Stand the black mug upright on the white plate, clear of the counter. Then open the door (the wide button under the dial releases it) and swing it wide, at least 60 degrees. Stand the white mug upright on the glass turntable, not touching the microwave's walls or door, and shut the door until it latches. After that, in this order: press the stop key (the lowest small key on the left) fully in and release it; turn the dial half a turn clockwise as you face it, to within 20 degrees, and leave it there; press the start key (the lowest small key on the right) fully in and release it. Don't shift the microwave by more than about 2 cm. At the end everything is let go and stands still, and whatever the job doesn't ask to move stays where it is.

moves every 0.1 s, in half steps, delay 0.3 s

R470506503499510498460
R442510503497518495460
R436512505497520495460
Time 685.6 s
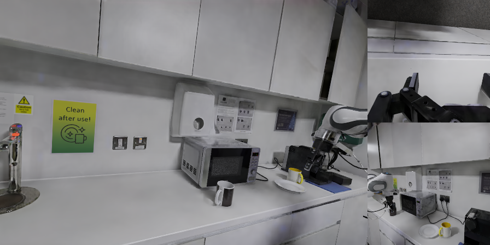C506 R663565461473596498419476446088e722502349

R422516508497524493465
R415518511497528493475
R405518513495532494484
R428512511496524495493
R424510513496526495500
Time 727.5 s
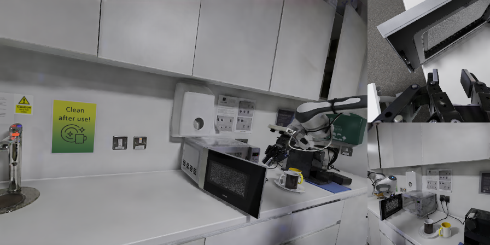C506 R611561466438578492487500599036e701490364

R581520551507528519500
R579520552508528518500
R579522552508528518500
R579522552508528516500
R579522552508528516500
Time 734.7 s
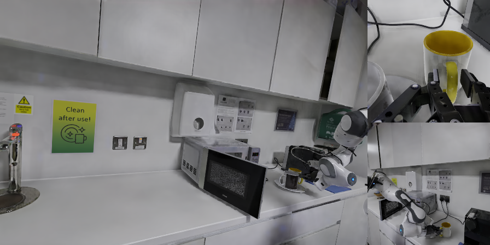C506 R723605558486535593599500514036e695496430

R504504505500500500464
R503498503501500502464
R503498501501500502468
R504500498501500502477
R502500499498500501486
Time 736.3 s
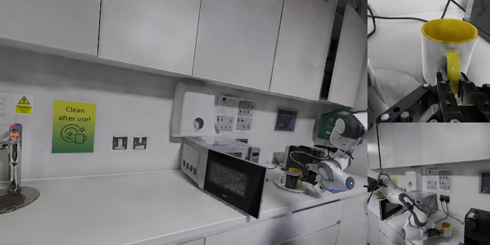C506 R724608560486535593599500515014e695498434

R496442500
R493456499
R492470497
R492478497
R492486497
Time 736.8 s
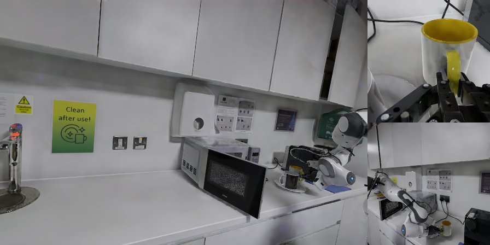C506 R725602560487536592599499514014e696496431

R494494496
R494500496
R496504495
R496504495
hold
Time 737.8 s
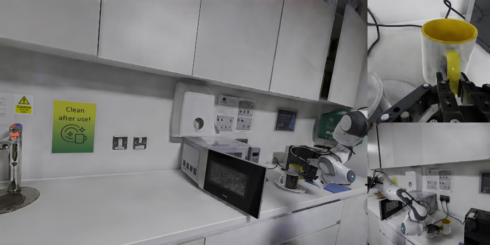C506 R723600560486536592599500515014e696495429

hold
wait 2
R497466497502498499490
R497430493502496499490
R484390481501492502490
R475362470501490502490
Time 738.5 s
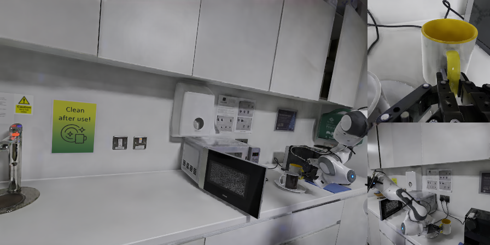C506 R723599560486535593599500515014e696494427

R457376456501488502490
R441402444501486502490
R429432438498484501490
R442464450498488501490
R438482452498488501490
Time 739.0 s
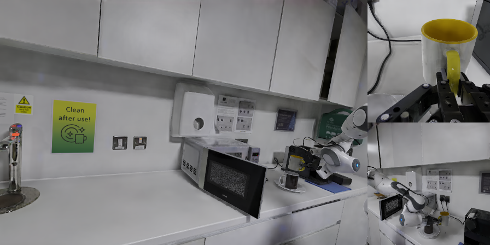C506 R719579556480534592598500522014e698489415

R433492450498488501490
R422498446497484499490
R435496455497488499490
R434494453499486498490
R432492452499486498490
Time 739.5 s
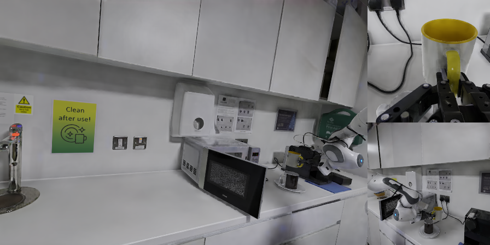C506 R707574547471534589595501530014e699486402

R425494447501484497490
R438494456501488497490
R437496454501488497490
R434496453501486497490
R425498451502484495490
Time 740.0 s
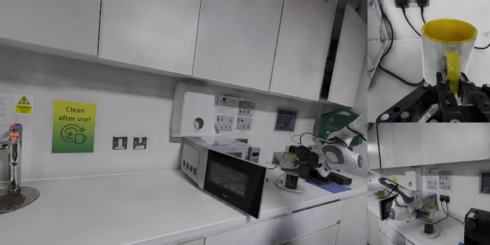C506 R693575539463535586592502539014e700486394

R439498460502488495490
R438498461502488495490
R435500460502488495490
R424502456505486496490
R440500466505490496490
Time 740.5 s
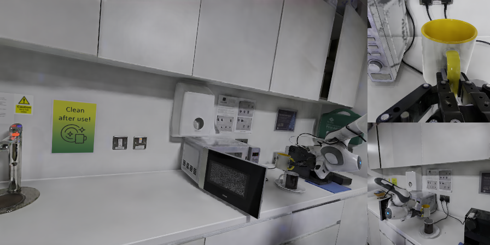C506 R681576531455535582588503547014e701486388

R438502465505490496490
R436502466505490496490
R425506462504488498490
R438502471504492498490
R436504472504492498490
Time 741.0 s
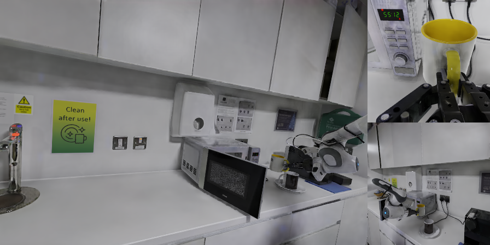C506 R668578523448535578584502555014e702486384

R434506471505490497490
R423510467505488497490
R438506476505492497490
R434506476506490499490
R431506475506490499490
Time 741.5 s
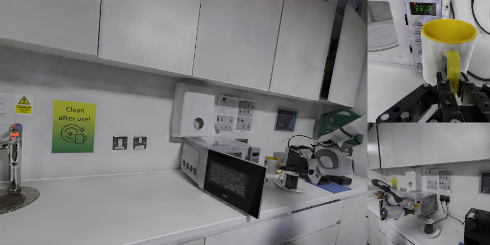C506 R654581516442536573579502561014e701486382

R420510471504488500490
R434506477504490500490
R431508479504490500490
R427510481507490501490
R417514477507488501490
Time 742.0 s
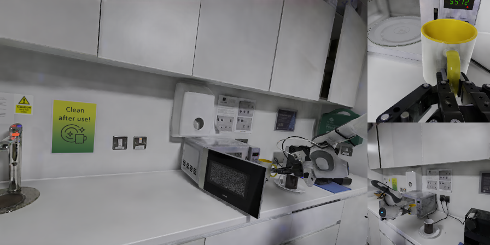C506 R641583509437537568574502567014e700486382

R431514484504490500490
R424516493504490500490
R418516503504490500490
R403516510504490500490
R420514517503492501490
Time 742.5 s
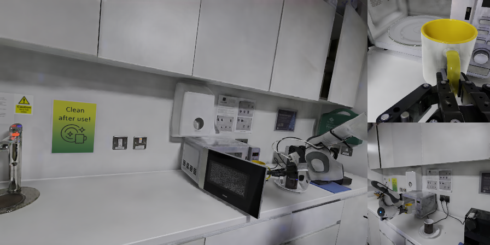C506 R629585502432536564569501572014e699486383

R414510533502494499490
R411508546502494499490
R399508553504494500490
R414510548
R413514556
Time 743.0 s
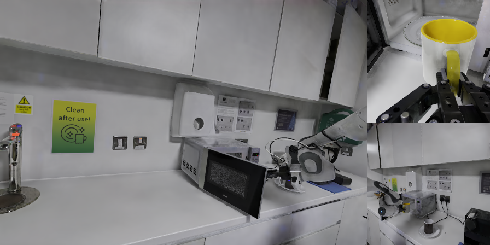C506 R616586500428535560564501577014e694485388

R410516564502498499490
R405514571
R402516578
R403520585
R414522582
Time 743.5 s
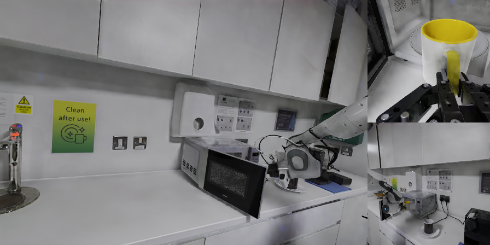C506 R602586506425534557561501579014e688486398

R417524587497504495490
R416524590497506495490
R422522584498506496490
R421524583498506496490
R426526578498506496490
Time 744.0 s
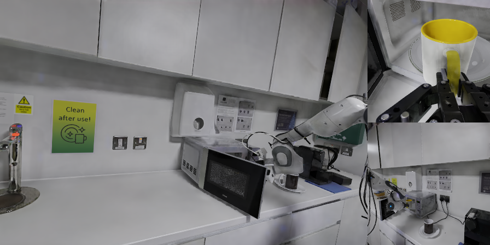C506 R588586517425533557561501579014e679489409

R432526573500506496490
R442524564500506496490
R451530556498506496490
R458532548498504496490
R464534541
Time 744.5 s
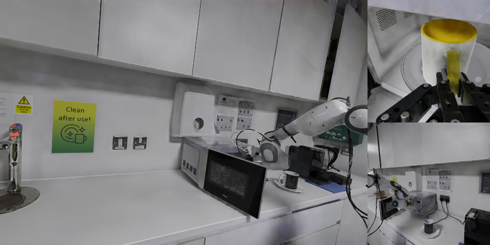C506 R578586527426533558562501579014e673494418

R468534537
R474536530
R479536525
R483538521
R484538518e472522520
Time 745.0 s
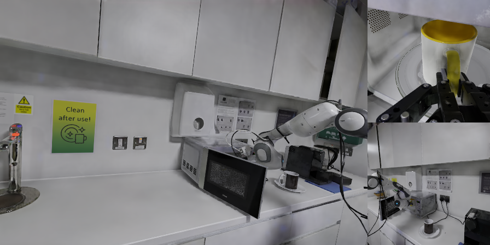C506 R574589531426534558562501578014e669497423

R486530517e473520517
R484524518
R484516518
R485514520
R485514520
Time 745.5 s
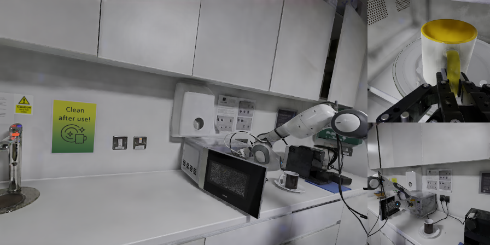C506 R574592531427536558562500578014e667498424

R487516519
R488516517
R490512511
R494506507
R497502503
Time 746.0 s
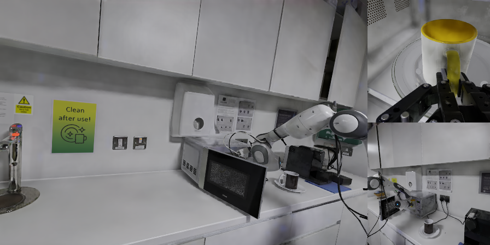C506 R573593533427535559563501578014e666499425

hold
R503500497
R503500497
R503500497
R503500497
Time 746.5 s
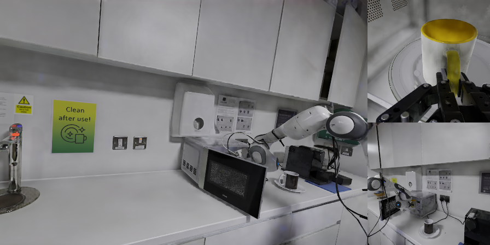C506 R571594534427535559563500577014e664500427

R503500497
R503500497
R503500497
R503500497
R503500497500502500526
R503500497500502500526
R503500497500500500525
R503502497500500500516
R505502496499500498508
R503502497
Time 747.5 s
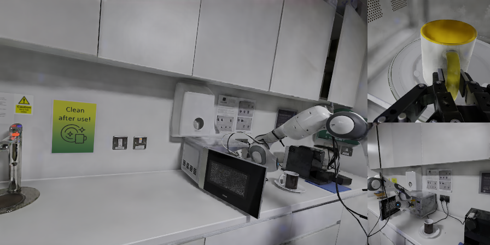C506 R571594534428534560564500577032e664500426

R502502495
R502504495
R505504496
R505504496
R504502498
hold
R520500482
R541500465
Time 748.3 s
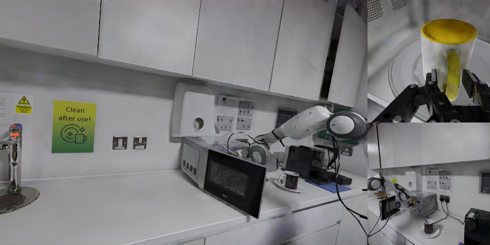C506 R572594534428535560564500577040e665500426

R561496450
R573486440
R572478440
R569470435503496505460
R567464431504492505460
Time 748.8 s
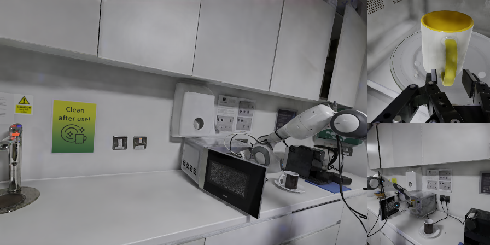C506 R578596529429538560564500577040e668497422

R566460428503488503463
R550466442502490504473
R534444427498478501482
R523424412496466495491
R511406400494456492500
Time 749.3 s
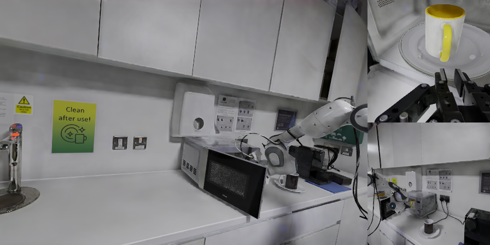C506 R591592517428539558562497578009e678490411

R504396390492452488500
R500394385491452485500
R496398383490452483500
R496402383489450481500
R496408383487450482500
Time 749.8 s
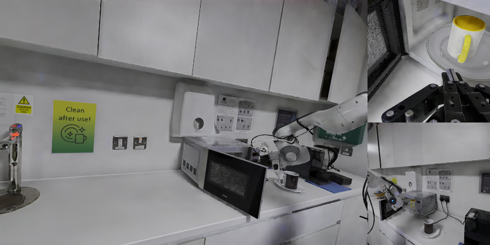C506 R593577502419546537539494592000e689486396

R498414382486450480500
R502418385485450478500
R497432393487458477500
R489444406489466476500
R480452414491470476500
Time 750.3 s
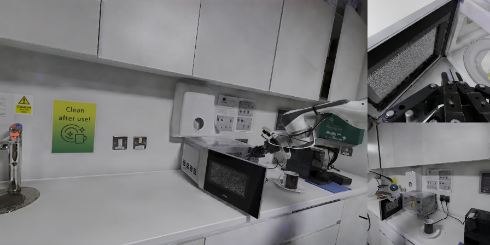C506 R591558481418557508506494600000e701486382

R483470440491480480500
R474480444492484477500
R468488440495486474500
R458488429495486471500
R464488442495490476500
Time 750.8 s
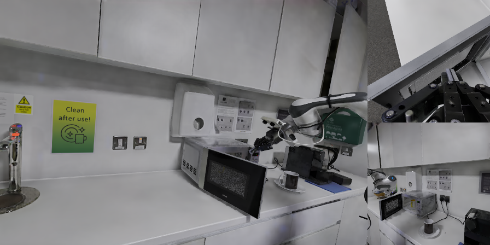C506 R589548465425565493487496599000e706488375

R462492441495492476500
R459496440496494473500
R453498431497494470500
R459500444497494475500
R469520461496496478500
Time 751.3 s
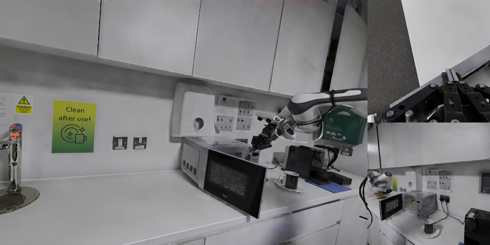C506 R581547453434574489479496598000e704488372

R479538479496498482500
R483550488494498483500
R483554492493500485500e473492528
R485550496496502486500
R487540500497502488500
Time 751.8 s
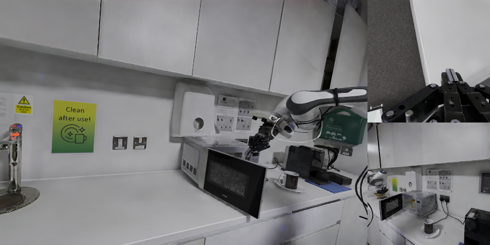C506 R576549443441580488475497597000e703488372

R487534501498502492500
R490530502497504493500
R491532504497504495500
R491532504497504495500
R491532504497502495500
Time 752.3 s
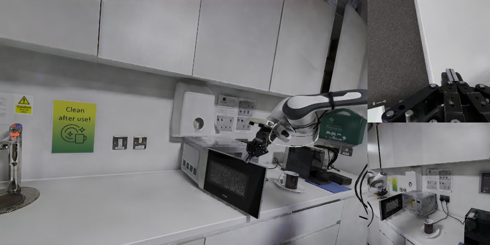C506 R575554442444582486474498596000e701487373

R490530502
R488524503
R488518503
R487514501
R487512501
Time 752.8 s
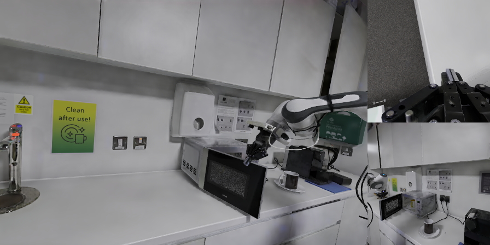C506 R576558442445583487475499597000e701487374

R487512501
R488512503
R488510503
R491506504
R492500506
R494494505
R497494503
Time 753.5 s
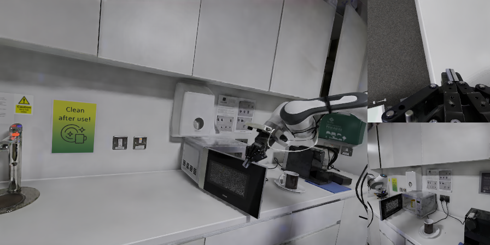C506 R575560442446583486474500597000e700487375

R499494503
R503498503
R505500502
R504502500
R504502498
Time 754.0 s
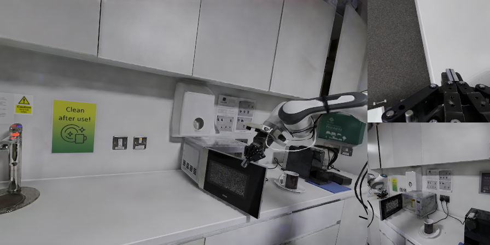C506 R573559442446583486475500597000e699487376

R504500498
R504500498
hold
R503500497
R503500497
R526504514502496504500
R549506535503492507500
R555506538505490506500
R569508543508486512500
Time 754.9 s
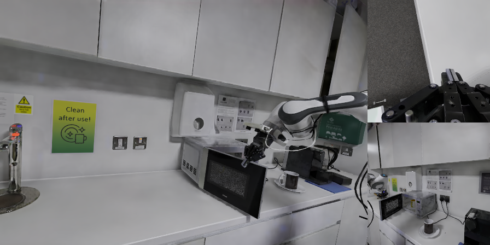C506 R574560443446583486475500597000e699487376

R574506545509484515500
R582506548510480517500
R568504532508484516500
R562502535508482518500
R560500538512480521500
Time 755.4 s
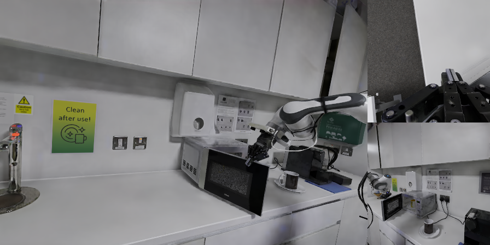C506 R584561454444582486469495595000e701487377

R564500548514478525500
R553500537512482521500
R551500543513482523500
R547500549514480525500
R549502559514478526500
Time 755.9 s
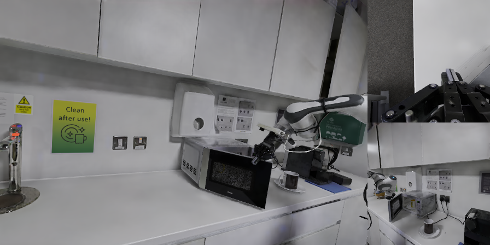C506 R596561465438577486461485591000e703487378

R538504549512482521500
R530506559513486523500
R523502569516488526500
R524500581519490531500
R518502567514492525500
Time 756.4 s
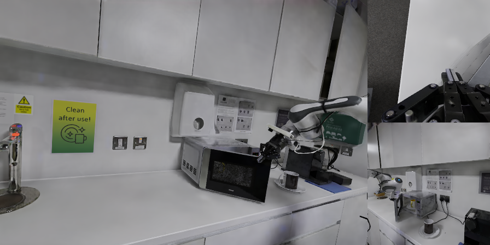C506 R605561475432572486455473585000e705487381

R515502575516502526500
R511502581519510527500
R508502580521512526500
R512506592526520523500
R509508601531524523500
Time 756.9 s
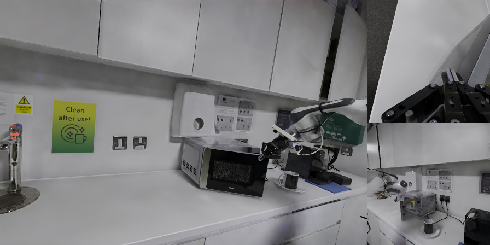C506 R610560487422562491459459582000e703486386

R507510587526522519500
R504514591528524518500
R501514597532528516500
R498514582527524512500
R496516586528526509500
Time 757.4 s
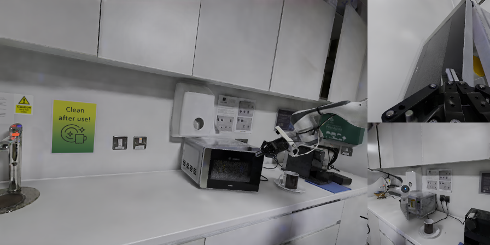C506 R612559502414550509476443579000e701486390

R494516591531528510500
R494516573525522506500
R497520561519518502500
R499520551515516500500
R499518555521522502500
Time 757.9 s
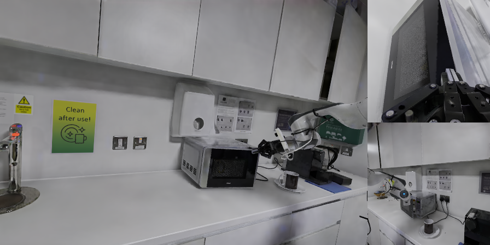C506 R611558516412537529493429570000e698486395

R497518556525526502500
R499522549522524499500
R497526541515518495500
R496526539507514492500
R495524537505512491500
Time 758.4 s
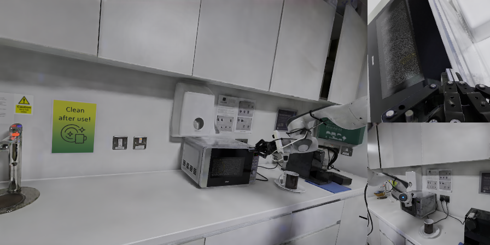C506 R609558525413528541504421562000e695486399

R494524540502510490500
R493524543502510490500
R491524546502510490500
R492524544502510490500
R492524544501510493500
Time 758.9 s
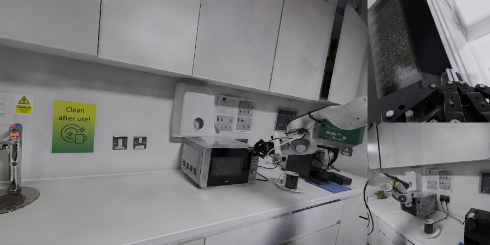C506 R609558526414527543505420559000e693486400

R492524544501510493500
R494524540501510493500
R493524538501510493500
R493524538501510493500
R494524540501510493500
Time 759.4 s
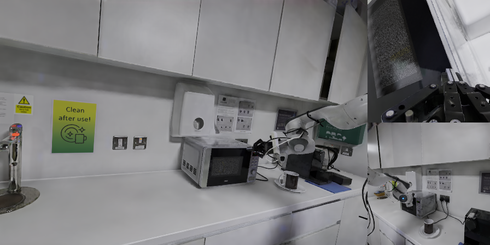C506 R608558528414527544505419559000e692486402

R493524538501510493500
R493524538501510493500
R493524538501510493500
R493524538501510493500
R493524538501510493500
R494524540501510493500
R494524540501510493500
R494524540501510493500
R493524538501510493500
R500500500500500500500
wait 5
R518518481500506496500
R532534461501512493500
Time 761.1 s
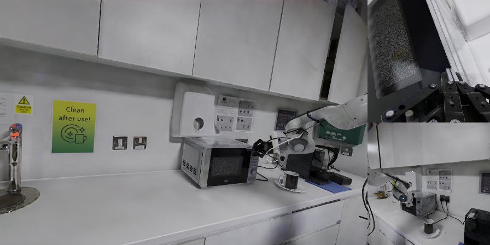C506 R608558528414527543505419559000e693486401

R534536460503512492500
R542552458515518489500
R549562464526522486500
R556576469534526484500
R558586473539528480500
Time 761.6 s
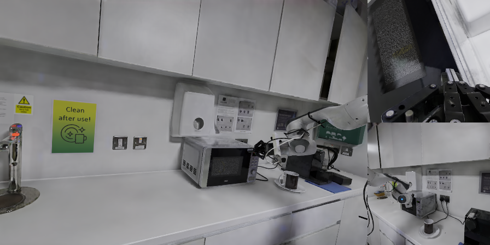C506 R611560526416527547506418557000e693486400

R559586479541528479500
R558582487544526480500
R556578496545524479500
R553578504544524480500
R541566503532518483500
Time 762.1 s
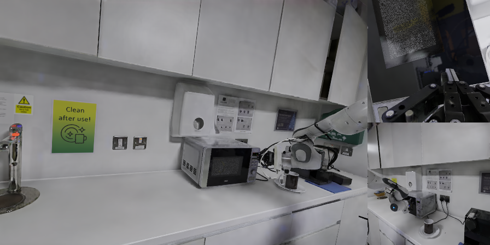C506 R618571525427518566508407535000e694486400

R534564502527516483500
R528556503524514485500
R528554503522514485500
R524550500516512488500
R520548500510508489500
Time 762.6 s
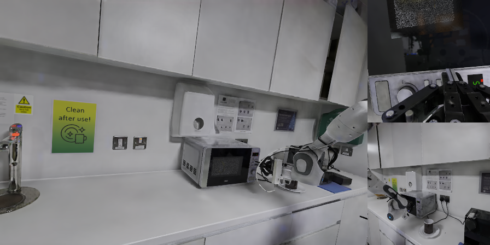C506 R624579528436507576504401512000e690487405

R514544498507506490500
R511540499505506491500
R510538502503506492500
R508540503501506493500
R509536505501506493500
